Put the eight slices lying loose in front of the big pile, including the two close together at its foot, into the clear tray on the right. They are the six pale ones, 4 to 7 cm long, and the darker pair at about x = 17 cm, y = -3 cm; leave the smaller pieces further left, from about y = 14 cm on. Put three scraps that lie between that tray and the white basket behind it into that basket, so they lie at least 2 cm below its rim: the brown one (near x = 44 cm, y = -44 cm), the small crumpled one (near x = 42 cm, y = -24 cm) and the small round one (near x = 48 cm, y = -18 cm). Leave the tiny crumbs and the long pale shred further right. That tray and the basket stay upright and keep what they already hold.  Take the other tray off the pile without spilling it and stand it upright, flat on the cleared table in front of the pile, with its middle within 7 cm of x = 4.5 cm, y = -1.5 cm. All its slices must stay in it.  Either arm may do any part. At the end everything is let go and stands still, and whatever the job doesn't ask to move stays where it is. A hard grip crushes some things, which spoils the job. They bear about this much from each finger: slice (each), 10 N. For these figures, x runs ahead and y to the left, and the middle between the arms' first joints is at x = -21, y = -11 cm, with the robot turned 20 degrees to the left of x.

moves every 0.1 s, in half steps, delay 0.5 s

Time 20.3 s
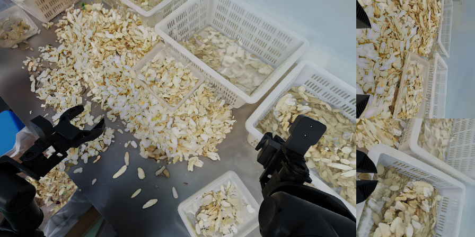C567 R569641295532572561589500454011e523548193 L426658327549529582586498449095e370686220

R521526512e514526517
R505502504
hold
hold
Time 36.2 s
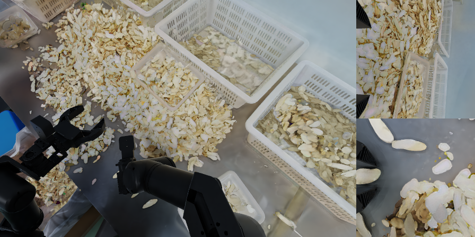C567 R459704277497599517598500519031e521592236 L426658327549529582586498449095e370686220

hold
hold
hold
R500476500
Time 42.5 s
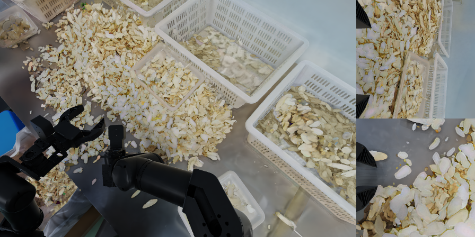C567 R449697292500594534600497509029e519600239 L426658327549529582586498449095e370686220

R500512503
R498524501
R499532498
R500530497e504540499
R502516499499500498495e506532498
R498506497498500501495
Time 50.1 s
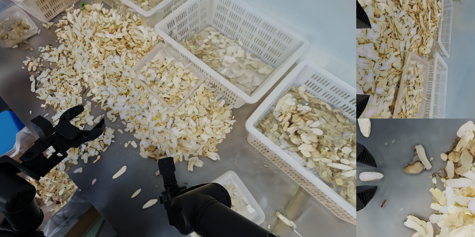C567 R494698259496598517597500525028e538575212 L426658327549529582586498449095e370686220

R502502499500500500493
R500502497498500501493
R500502497498500501493
R502502499500500500493
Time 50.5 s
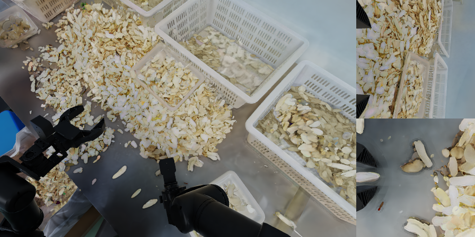C567 R494703259496598517598500522027e539578214 L426658327549529582586498449095e370686220

R500502497500500500493
R499500498500500500495
hold
hold
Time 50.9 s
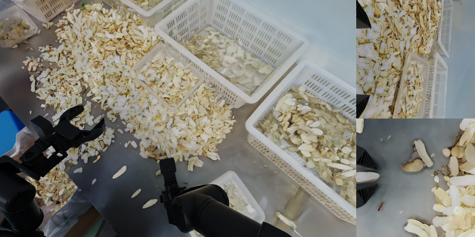C567 R494703259496598517598500522020e539578215 L426658327549529582586498449095e370686220

hold
R500458500
R500416500
R530400498
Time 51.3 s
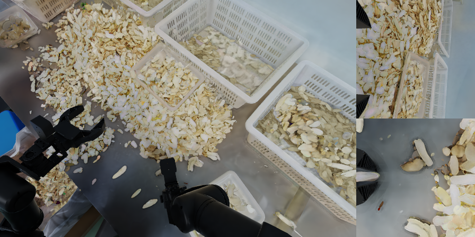C567 R494703259496598517598500522015e539577214 L426658327549529582586498449095e370686220

R562408483
R547448487
R516480501
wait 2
R513502508e500502500
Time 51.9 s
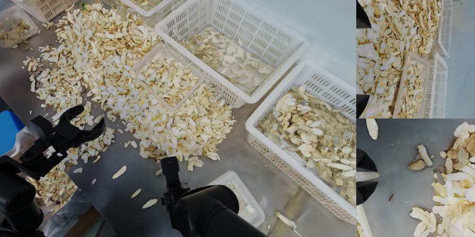C567 R498689256496599516598501522015e540570205 L426658327549529582586498449095e370686220

R545512519498498501500e502506503
R591522529493498500500e507514507
R633530522488500496500e510520510
R649530507484504494500e511522509
R641524491483506493500e510520508
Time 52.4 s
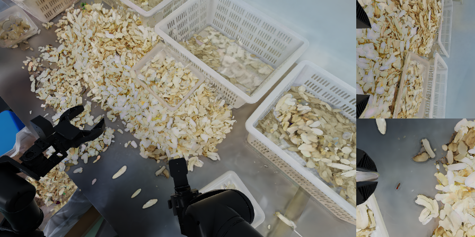C567 R502685255496599517598500522015e542568198 L426658327549529582586498449095e370686220

R595514489488506494500e505512504
R541504496496504498500e503504500
R510500500
hold
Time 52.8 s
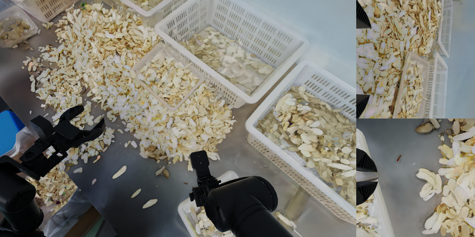C567 R521689259496599510597501525015e543570199 L426658327549529582586498449095e370686220

hold
hold
hold
hold
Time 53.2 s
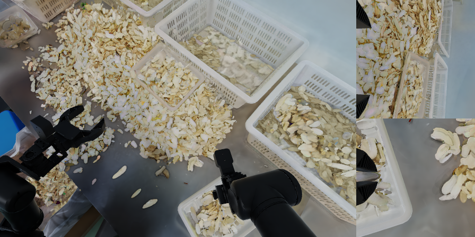C567 R537692257499600503598500522015e544572200 L426658327549529582586498449095e370686220

R500512500
R500524500
R500526497
R500514497500500500511
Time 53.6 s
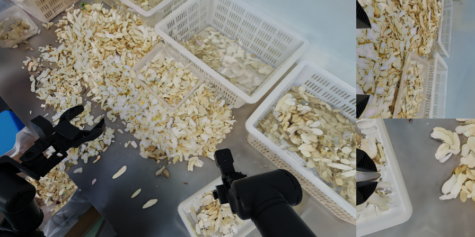C567 R537692257499600503598500522015e544572201 L426658327549529582586498449095e370686220

R500506500500500500511
R499478498500500500508
R497452500
R466428514500500500517
R432418526500500500516
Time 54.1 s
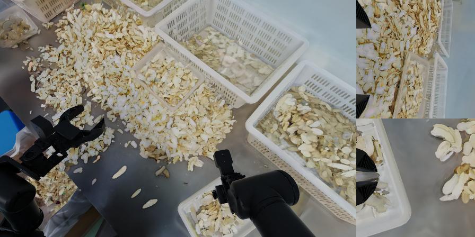C567 R537695257499600504598500522016e544574201 L426658327549529582586498449095e370686220

R452448522502498499512
R487484509502498499505
hold
hold
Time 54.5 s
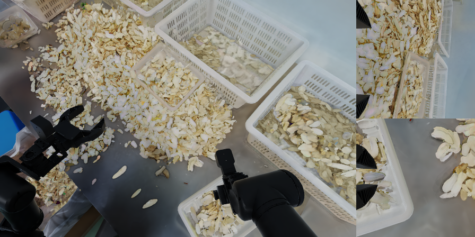C567 R535687257499600502598501520028e543570200 L426658327549529582586498449095e370686220

hold
hold
hold
hold
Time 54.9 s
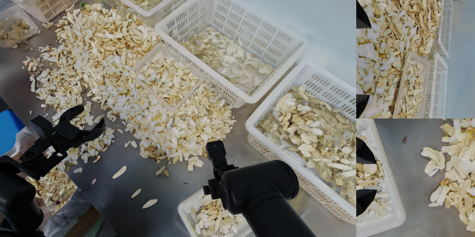C567 R529681260499600504598500521040e539566202 L426658327549529582586498449095e370686220

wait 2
R485508510499488496500e491502519
R443528540496462491500e470514568
R375558569494432492500e440536620
R308580574494416499500e420560640
R282584551496422508500e420572622
R331558524497448510500e442558577
R424524507499480506500e476528532
R482502505
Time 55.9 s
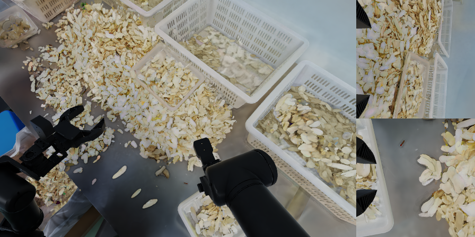C567 R522685265504600502592496539040e534568210 L426658327549529582586498449095e370686220

R499498506
R499498506
R499498506
R498498504
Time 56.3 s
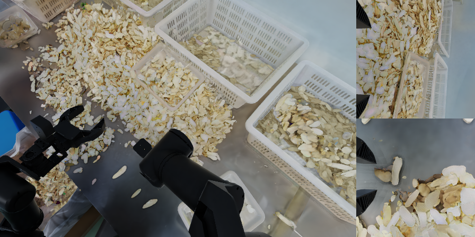C567 R488698274501600500565500576040e521579231 L426658327549529582586498449095e370686220

hold
hold
hold
hold
R498512501
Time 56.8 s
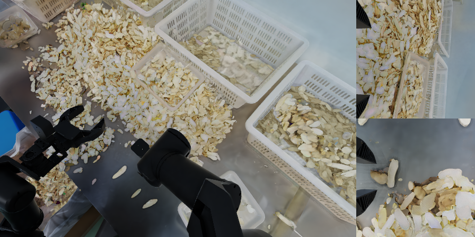C567 R487699274500600500565500576040e521580231 L426658327549529582586498449095e370686220

R498524501500502500500
R499532498498504501500
R500528497498506501500e515536507
R503516498499502498495e514528502
R499504498500500500495
R498500501500500500493
R500500497500500500493
R500500497500500500493
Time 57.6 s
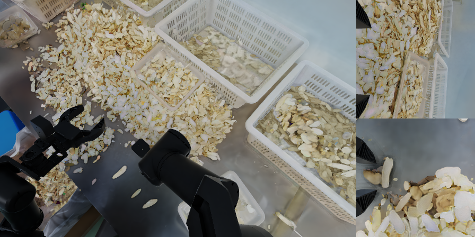C567 R486703275500600500567500575040e521583233 L426658327549529582586498449095e370686220

R499500496498500501493
R499500498498500501494
hold
hold
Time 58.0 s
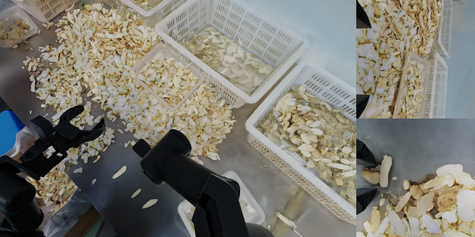C567 R486704275500600501567499575035e522585233 L426658327549529582586498449095e370686220

hold
hold
R500476500
R500450500
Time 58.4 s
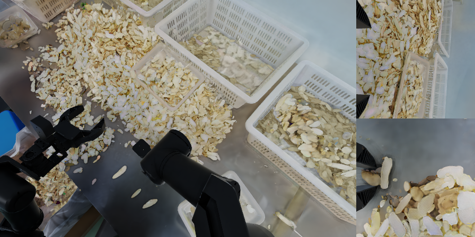C567 R486704274500600500567500574027e523585233 L426658327549529582586498449095e370686220

R526426484
R555418464
R540448474
R511482492
Re504506499
Re504506499
